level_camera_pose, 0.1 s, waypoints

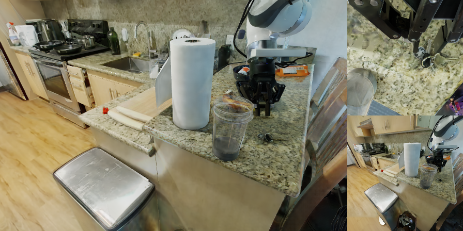R 276 302 500, -2 81 -58, 100 0 -5, 27. Camera 378, -1 52 85, 100 2 0
R569576375498581442600500495027

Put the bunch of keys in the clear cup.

R570577377498577437600500497026
